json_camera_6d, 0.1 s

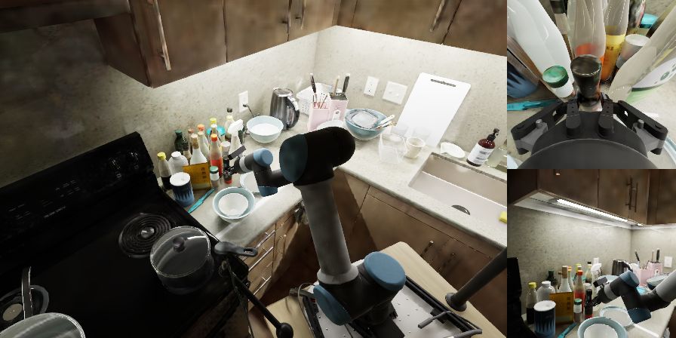R -123 11 1298, -59 21 78, 62 -50 60, 41. Camera 920, 0 -76 -65
{"arm": {"position": [-0.123, 0.011, 1.298], "rotation": [-0.519, -0.839, -0.166, 0.622, -0.503, 0.600], "gripper": 0.041}}

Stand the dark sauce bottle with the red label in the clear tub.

{"arm": {"position": [-0.119, -0.006, 1.278], "rotation": [-0.520, -0.838, -0.165, 0.622, -0.504, 0.599], "gripper": 0.000}}
